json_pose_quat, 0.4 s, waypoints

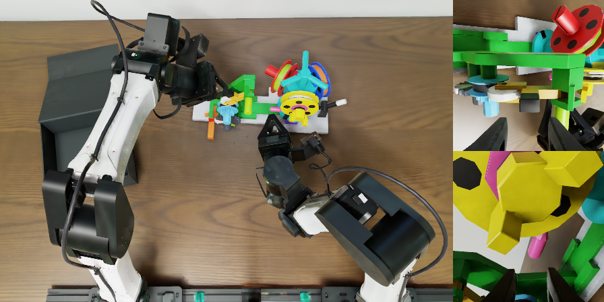R 390 -53 120, 98 3 -18, -16 -25 -95, 22. L 425 68 200, 22 -62 -75, -7 -78 63, 28. Camera 42 40 915, 33 2 -94, 0 -100 -2
{"right": {"position": [0.390, -0.053, 0.120], "rotation": [0.402, -0.613, 0.461, -0.500], "gripper": 0.022}, "left": {"position": [0.425, 0.068, 0.200], "rotation": [0.334, 0.935, 0.006, 0.116], "gripper": 0.028}}

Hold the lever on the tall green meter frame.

{"right": {"position": [0.390, -0.054, 0.117], "rotation": [0.398, -0.614, 0.462, -0.502], "gripper": 0.023}, "left": {"rotation": [0.334, 0.935, 0.006, 0.117]}}
